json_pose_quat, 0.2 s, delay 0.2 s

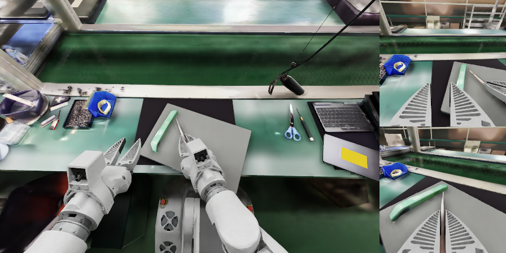R 357 118 46, 76 38 -53, 46 -89 1, 8. L 305 283 108, 85 0 -53, 0 -100 0, 41. Base. Camera 144 77 554, 46 5 -89, 7 -100 -1
{"right": {"position": [0.357, 0.118, 0.046], "rotation": [0.108, -0.850, -0.208, -0.472], "gripper": 0.008}, "left": {"position": [0.305, 0.283, 0.108], "rotation": [0.000, 0.874, 0.000, 0.485], "gripper": 0.041}, "base": [0.000, 0.000, 0.000]}

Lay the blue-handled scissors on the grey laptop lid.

{"right": {"position": [0.357, 0.115, 0.041], "rotation": [0.105, -0.849, -0.211, -0.472], "gripper": 0.024}}
